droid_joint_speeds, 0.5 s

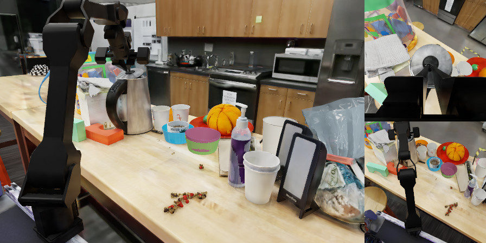R joints 31 117 118 -48 -1 -1, 469 285 249, 59 37 -72, 53 -85 0, 7. Camera -166 -405 357, 78 54 -33, 57 -82 0

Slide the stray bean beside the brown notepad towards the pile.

[-0.01, -0.10, 0.03, -0.12, 0.00, -0.01, 0.90]
